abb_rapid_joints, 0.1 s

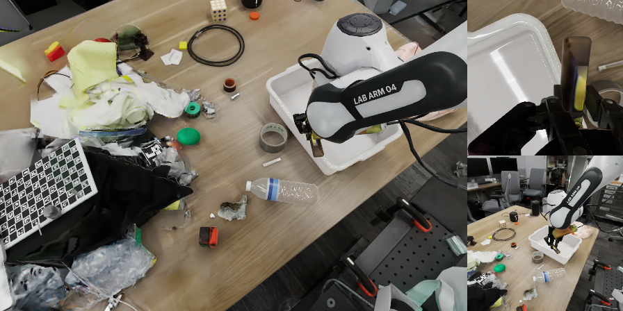R joints 31 17 -31 -138 14 150 22, 491 -8 150, -2 -1 -100, 54 84 -2, 27. Camera 310 406 826, 35 -28 -89, -62 -78 0
MoveAbsJ [31.4,17.0,-30.7,-137.6,13.7,150.0,21.9], vmax, fine, tool0;
g_MoveTo 26.6;

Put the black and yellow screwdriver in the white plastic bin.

MoveAbsJ [25.1,22.2,-28.4,-130.3,17.1,148.4,12.7], vmax, fine, tool0;
g_MoveTo 0.1;
